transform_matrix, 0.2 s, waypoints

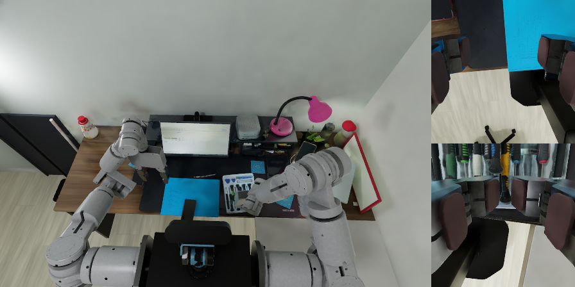R 376 -200 38, 17 3 -98, 9 -100 -2, 25. L 440 272 207, 0 0 -100, -13 -99 0, 97. Camera -104 -39 1334, 57 1 -82, 3 -100 1
right matrix: 0.981 0.093 0.171 0.376 0.089 -0.996 0.033 -0.200 0.173 -0.017 -0.985 0.038; gripper: 0.025
left matrix: 0.992 -0.129 -0.003 0.440 -0.129 -0.992 0.003 0.272 -0.003 -0.003 -1.000 0.207; gripper: 0.097

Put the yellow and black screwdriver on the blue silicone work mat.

right matrix: 0.980 0.097 0.172 0.375 0.093 -0.995 0.034 -0.201 0.175 -0.017 -0.984 0.035; gripper: 0.027
left matrix: 0.991 -0.137 0.004 0.440 -0.137 -0.991 0.003 0.272 0.004 -0.004 -1.000 0.206; gripper: 0.095
